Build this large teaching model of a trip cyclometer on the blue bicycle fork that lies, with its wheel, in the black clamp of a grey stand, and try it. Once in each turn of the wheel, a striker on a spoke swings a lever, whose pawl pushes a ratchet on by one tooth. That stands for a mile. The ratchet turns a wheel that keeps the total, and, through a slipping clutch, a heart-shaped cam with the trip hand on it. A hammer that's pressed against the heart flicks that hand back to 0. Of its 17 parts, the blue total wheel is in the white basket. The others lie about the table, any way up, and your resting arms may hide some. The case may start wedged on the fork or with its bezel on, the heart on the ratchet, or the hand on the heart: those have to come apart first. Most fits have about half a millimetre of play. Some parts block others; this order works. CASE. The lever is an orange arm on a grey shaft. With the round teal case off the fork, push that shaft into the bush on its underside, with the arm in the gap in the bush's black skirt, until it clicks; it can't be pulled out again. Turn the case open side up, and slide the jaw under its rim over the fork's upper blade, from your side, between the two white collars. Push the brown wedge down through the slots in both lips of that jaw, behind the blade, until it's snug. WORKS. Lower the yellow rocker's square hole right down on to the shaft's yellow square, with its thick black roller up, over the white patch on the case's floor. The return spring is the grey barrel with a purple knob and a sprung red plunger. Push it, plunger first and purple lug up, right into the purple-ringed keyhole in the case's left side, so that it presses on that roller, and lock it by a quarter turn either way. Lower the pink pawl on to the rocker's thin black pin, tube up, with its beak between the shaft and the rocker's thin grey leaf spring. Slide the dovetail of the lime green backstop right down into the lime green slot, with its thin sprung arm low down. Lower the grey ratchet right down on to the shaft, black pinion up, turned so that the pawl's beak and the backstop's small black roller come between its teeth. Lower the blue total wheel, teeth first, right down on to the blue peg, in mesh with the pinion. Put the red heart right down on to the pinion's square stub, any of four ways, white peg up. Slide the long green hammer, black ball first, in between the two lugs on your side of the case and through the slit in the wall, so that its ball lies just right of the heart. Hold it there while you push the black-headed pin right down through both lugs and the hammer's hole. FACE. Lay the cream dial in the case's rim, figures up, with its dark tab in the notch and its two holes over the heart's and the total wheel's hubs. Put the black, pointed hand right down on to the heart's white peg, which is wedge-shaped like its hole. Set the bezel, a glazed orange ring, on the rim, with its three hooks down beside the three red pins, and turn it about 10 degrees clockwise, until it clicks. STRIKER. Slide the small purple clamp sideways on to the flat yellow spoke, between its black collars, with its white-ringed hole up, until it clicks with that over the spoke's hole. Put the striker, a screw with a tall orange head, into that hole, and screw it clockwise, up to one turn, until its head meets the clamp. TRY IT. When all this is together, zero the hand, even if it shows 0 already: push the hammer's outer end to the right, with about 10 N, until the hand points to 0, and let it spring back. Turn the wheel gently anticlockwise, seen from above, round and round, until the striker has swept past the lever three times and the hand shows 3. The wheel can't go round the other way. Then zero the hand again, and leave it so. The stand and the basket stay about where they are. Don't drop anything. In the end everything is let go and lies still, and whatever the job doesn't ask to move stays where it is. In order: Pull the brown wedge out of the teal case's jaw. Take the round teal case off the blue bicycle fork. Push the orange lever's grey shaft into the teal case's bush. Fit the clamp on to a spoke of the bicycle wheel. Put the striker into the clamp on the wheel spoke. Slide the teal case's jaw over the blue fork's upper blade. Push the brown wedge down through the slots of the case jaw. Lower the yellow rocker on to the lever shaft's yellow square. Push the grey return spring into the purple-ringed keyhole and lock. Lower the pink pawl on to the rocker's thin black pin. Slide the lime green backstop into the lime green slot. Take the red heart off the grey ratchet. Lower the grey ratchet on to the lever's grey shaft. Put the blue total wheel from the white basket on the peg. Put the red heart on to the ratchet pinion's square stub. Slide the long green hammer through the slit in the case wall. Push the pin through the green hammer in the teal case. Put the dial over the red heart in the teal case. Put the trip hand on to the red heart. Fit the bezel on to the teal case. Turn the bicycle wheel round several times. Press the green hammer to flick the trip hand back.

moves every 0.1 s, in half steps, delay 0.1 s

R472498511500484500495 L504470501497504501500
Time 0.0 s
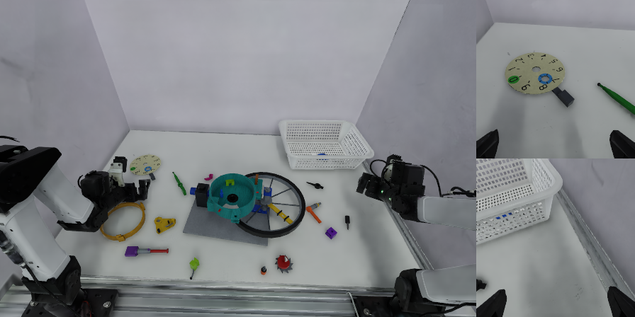C541 R617643384522557579594509467096 L411652394514541590599492488095

R447496523498468499495 L506440502497506503500
R447496523498470499500 L507436505499506504500
R429490531498460499494 L522436510496518509500
R419478538503454499495 L537470505484530515500
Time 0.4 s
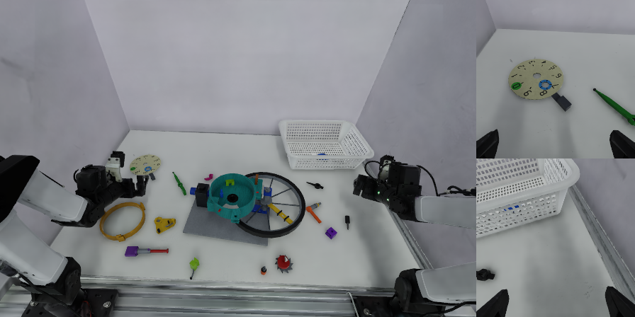C541 R612645384515559579597509476090 L411645394514541590599494488095

R407468544505444498491 L550486493475540521500
R396466542507440498495 L557474485477546521500
R393468534507438498491 L559462473480552520500
R391468529507438498495 L565460463478554518500
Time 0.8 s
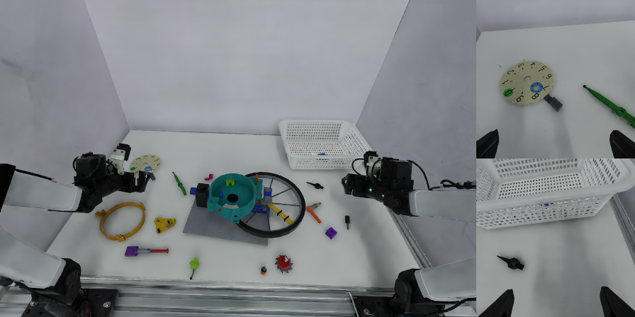C541 R600644388495560580600510499080 L415641394522550584597500475095

R390468525509438499491 L567454448478558518500
R390466520511438500494 L566452437479558516500
R392464515511440500491 L563448423481558512500
R396464510512440502495 L560446416481558510500
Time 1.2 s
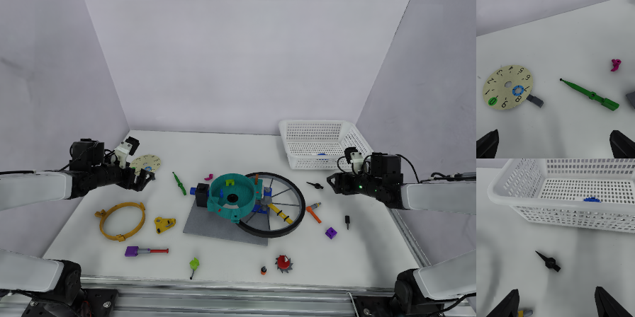C541 R585643389473559576596510526070 L422634389535559573588505453095

R418466508510452502500 L552458425485548507500
R424468503510456502494 L549456422486546503500
R425468500510456502494 L546454417487544501500
R423468499512456502500 L543446416489542500500
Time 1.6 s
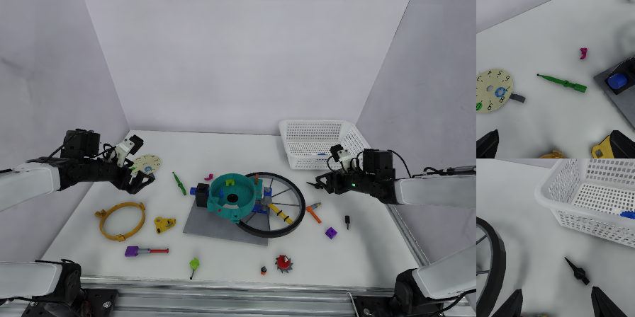C541 R574641389457557570588510546063 L428628380546565560577505437095

R423466499512456502495 L542436411492544499500
R425466495513456505495 L542436407493544497500
R423466494513456505500 L539440402491544496500
R415462487515450506494 L533458423493534497500
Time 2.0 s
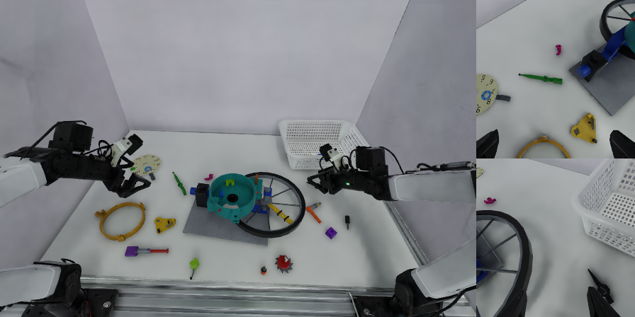C541 R565639387444555562578509562057 L431620370553568550566504425095

R406460482516446508494 L527472446493524495500
R400456475518440509491 L521484467496516494500
R401456469517438511495 L517486478498512495500
R403454463519438512491 L516482487500510494500
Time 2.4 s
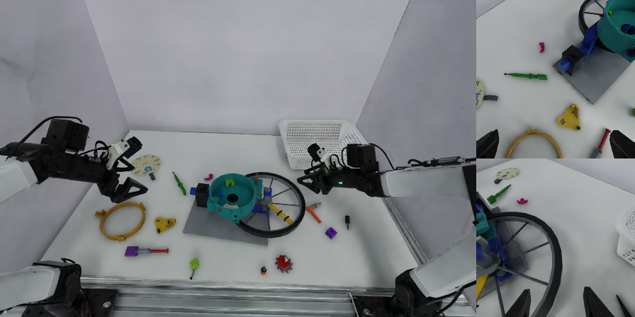C541 R553637384430550550562508578048 L433618363557570543560501420095

R405454458518438513494 L515480489502510494500
R411456453518440513493 L514480492502508494500
R420458457516444515500 L510482495504506495500
R435462463514454514500 L507490498
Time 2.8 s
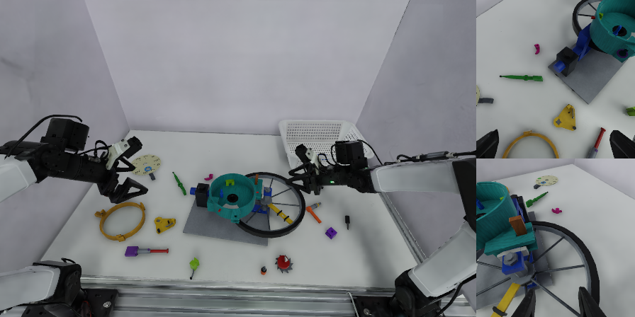C541 R541633378416544533538505592039 L435616362559569541557500418095

R442468472513464511500 L503496499
R450474479509472510500
R454478487510476508500
R460476493510482508500
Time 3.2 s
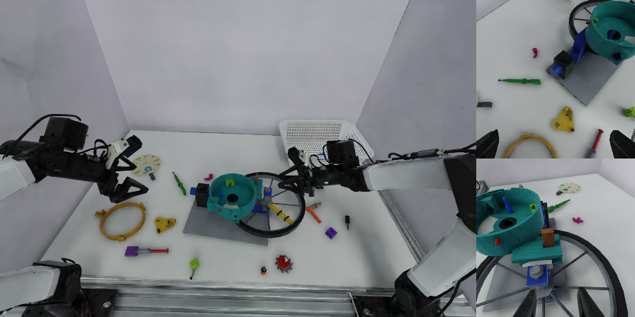C541 R534632374411540521524504597038 L435615362561568541556500417095

R465474497510484508500
R467472498512486509500
R468470501512486509500
R468472501512486509500
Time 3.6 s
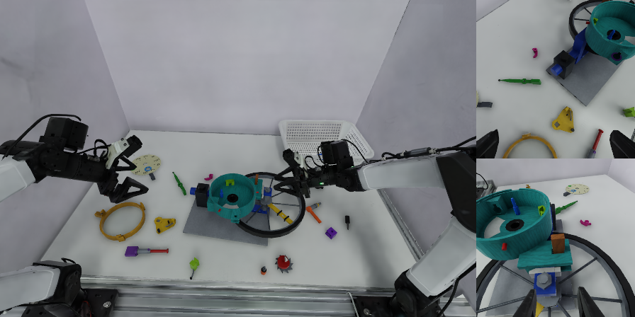C541 R531633372410540516519504598038 L435615362561568541556500417095

R470472501512488509500
R475472503512490509500
R482472504510490508500
R485472505510492508500
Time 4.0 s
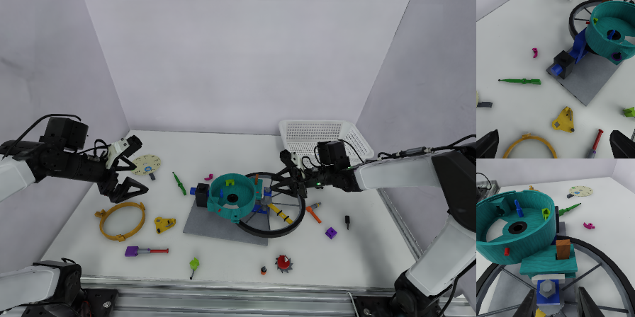C541 R529633372409539515517503598038 L435615362561568541556500417095

R485472505508492507500
R485472505508492507500
R488476504509494505500
R491484501505496504500
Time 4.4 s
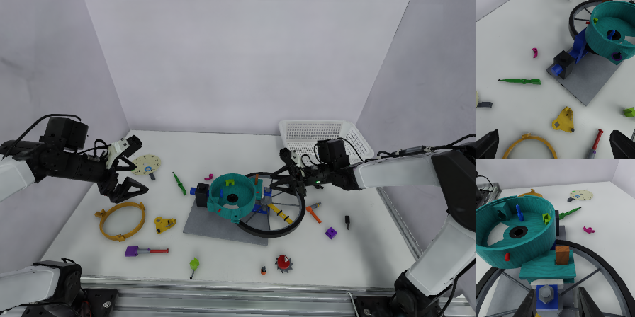C541 R527630373408536514515501599038 L435615362561568541556500417095

R494494498
hold
hold
hold
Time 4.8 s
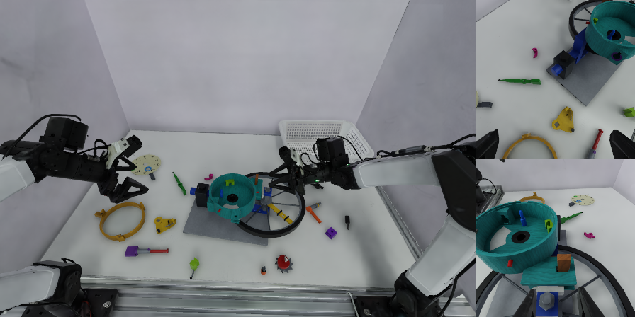C541 R527629372407535513513500599038 L435615362561568541556500417095

hold
R492504505500500500500
R483506511503500499500
R475510516
R472512517503502499500
R483510517
R492508514503506499500
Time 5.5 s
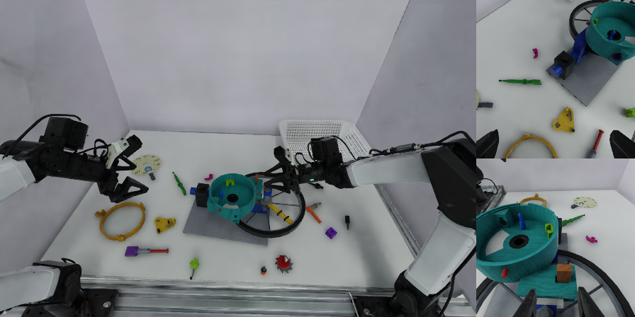C541 R523630373407535510511498599038 L435615362561568541556500417095

R500504513501508498500
R500504513501508498500
R498506510499508497500
R496508509497508497500
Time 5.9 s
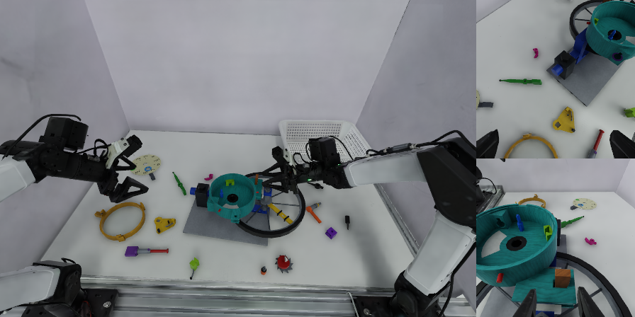C541 R522630374407534511511497599038 L435615362561568542556500417095

R494510511497508497500
R493510512497508497500
R493510512499508497500
R493510512499508497500
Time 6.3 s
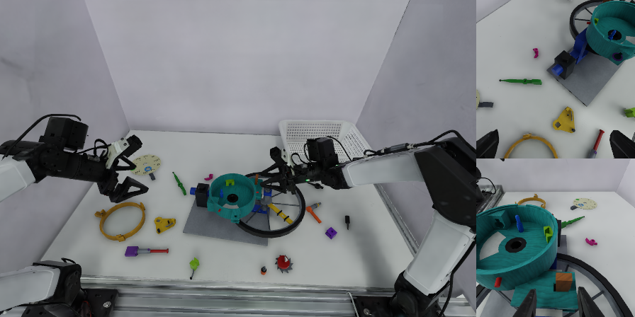C541 R520631374407534511511497599038 L435615362561568542556500417095

R491508512499508497500
R491508512499506497500
R491508512499506497500
R493508512499508497500
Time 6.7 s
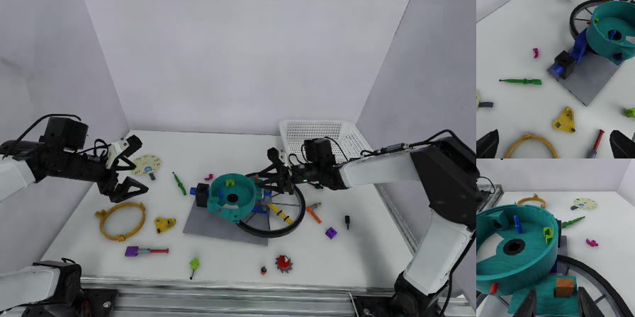C541 R519631374407534511511497599038 L435615362561568542556500417095

R493510512497508497500
R496508511496508499500
R498508512496508499500
R502506511498508499500
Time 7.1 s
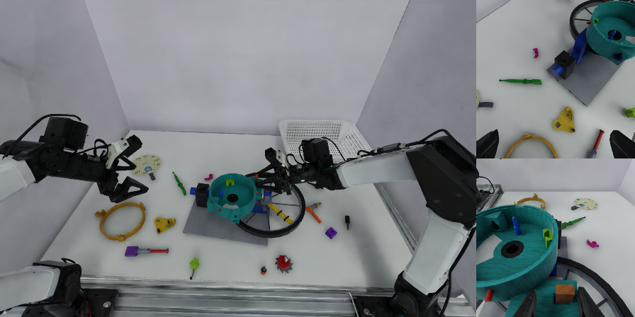C541 R517632374407535511511497599038 L435615362561568542556500417095

R503506510499508497500
R503506510499508497500
R503506508497506497500
R504506506497506497500
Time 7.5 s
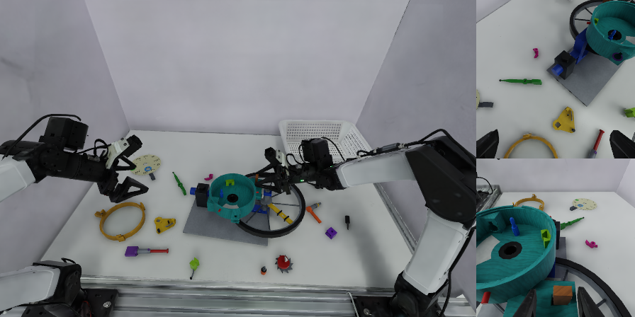C541 R517632375407534512512497599038 L435615362561568542556500417095

R503506503
R503504503
R502504501
hold
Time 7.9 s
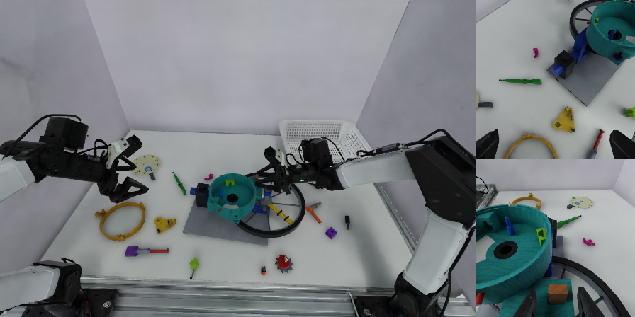C541 R517632376408535514514497599038 L435615362561568542556500417095

hold
hold
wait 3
R501502498500498500462
R501500498500500500462
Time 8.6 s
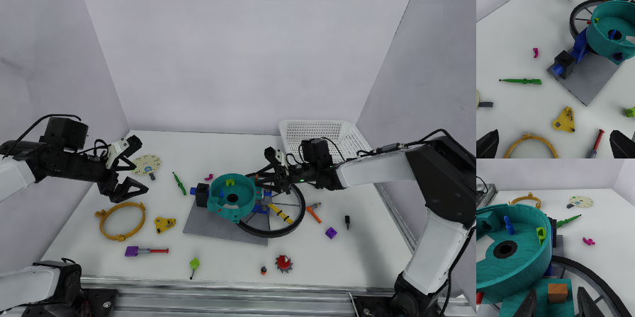C541 R517633376408536514514497599030 L435615362561568541556500417095

R501500498500498500479
R501500498500498500486
R501500498500498500486
R501500498500498500486
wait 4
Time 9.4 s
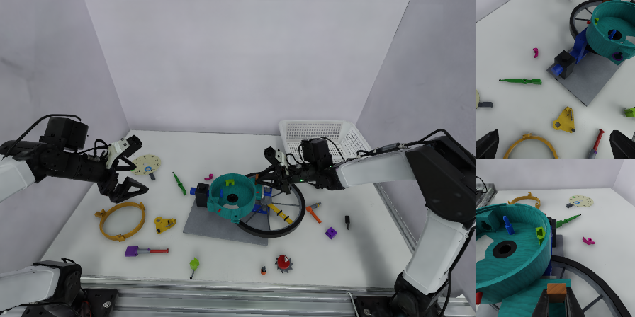C541 R517633376408536514514497599015 L435615362561568541556500417095

hold
R500500496
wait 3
R501494498
R501490498
R500484500
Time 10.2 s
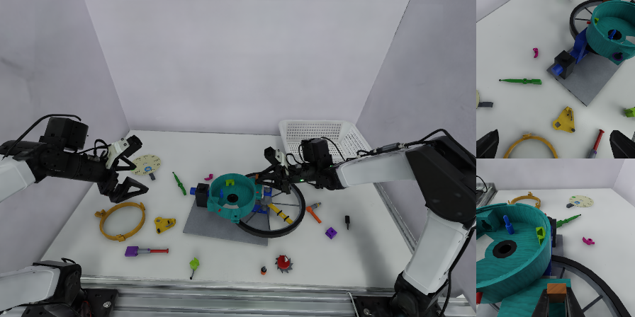C541 R517633376408536514514497599015 L435615362561568541556500417095

R500476500500500500490
R499462497
R499448497
R499434497
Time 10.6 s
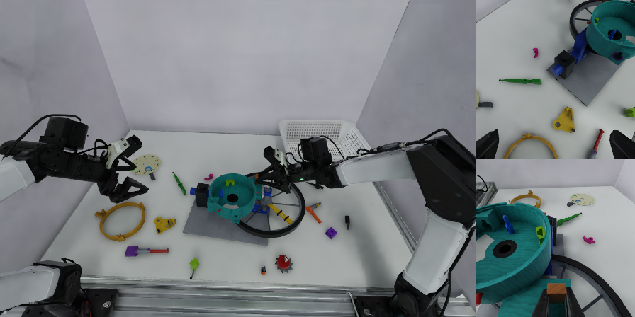C541 R517633376408538513514498599015 L435615362561568541556500417095

R501420498
R501406496506500507490
R501392496508500507490
R500392494511500511490
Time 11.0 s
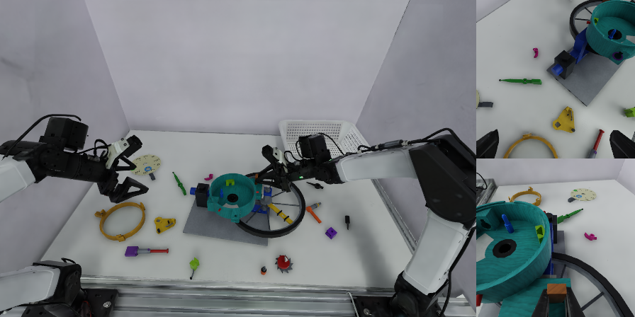C541 R517632376410542512514501599015 L435615362561568541556500417095

R497392492512500513490
R497394492513498516490
R497392492513498518490
R497394492513498518490
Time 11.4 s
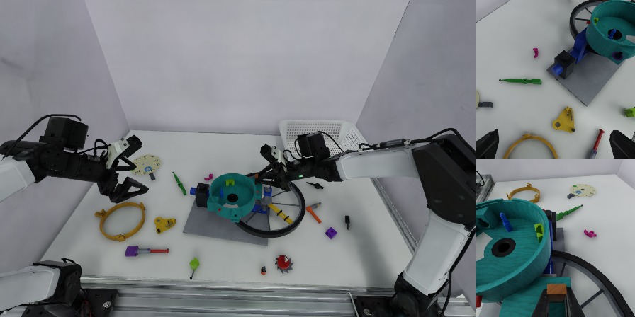C541 R517632376411545513515501599015 L435615362561568541556500417095

R497392492512498519490
R497394492512498519490
R497394492512498519490
R497394492512498519490
R497394492512496519490
R497394492512496519490
R497394492512498519490
R497394492512498519490
R500500500500500500490
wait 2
R500496500
R500496500500500500515
R500496500500500500515
R500496500500500500514
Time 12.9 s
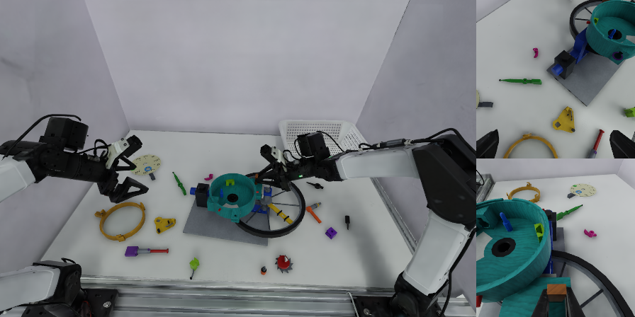C541 R518633376411545512514502599022 L435615362561568541556500417095

R500494506
R499492508
R499492508
R499492508
R499494508501504485500
R500496506499504468500
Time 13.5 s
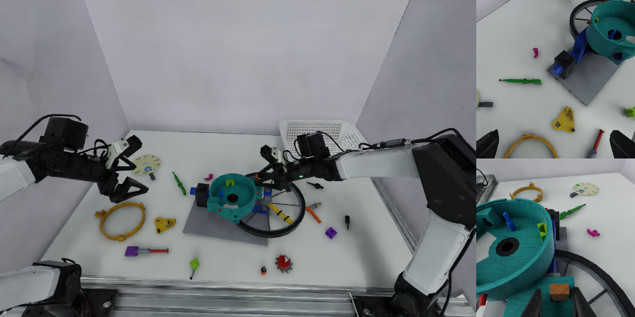C541 R517632375411545511514503599029 L435615362561568541556500417095

R500498504498504454500
R504510495493502444500
R511528489490502436500
R519542488485504432500
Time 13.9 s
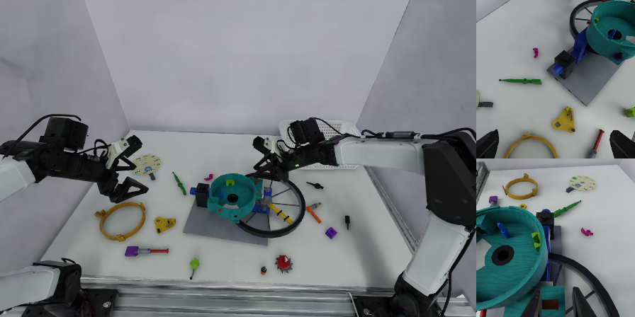C541 R515626378419557513515498599029 L435615362561568541556500417095

R523558483483504427500
R528562476481504426500
R530556477481504426500
R532548478483504427500
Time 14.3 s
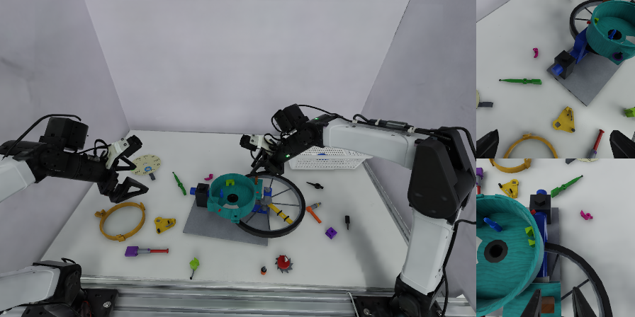C541 R514626379437577512515497599029 L435615362561568541556500417095

R534546479483504427500
R537546475483504427500
R540548474482504433500
R542546473483504438500
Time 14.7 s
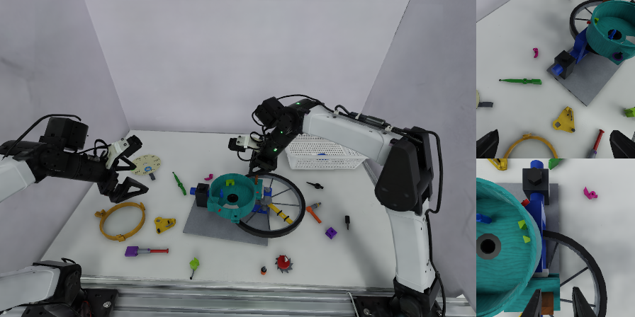C541 R513627379459591510515496599029 L435615362561568541556500417095

R542540473486504452500
R539532476487504465500
R536528477490504475500
R527522485492504482500
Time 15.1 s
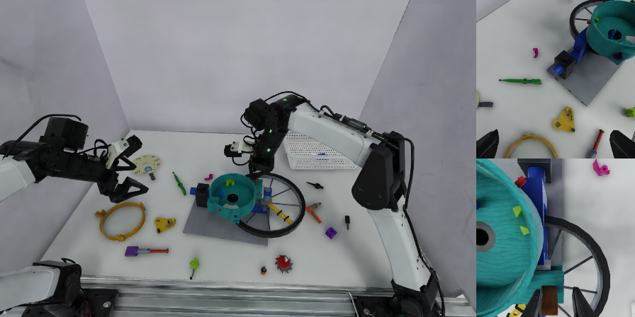C541 R515630378474596506515497599029 L435615362561568541556500417095

R525524486492504482500
R519522488492502486500
R513518494495502490500
R506512496498502495500
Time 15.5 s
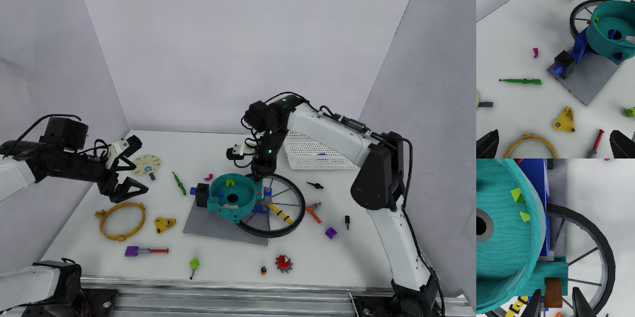C541 R518631377480598504515499599029 L435615362561568541556500417095

R501506496
hold
R499504497
hold
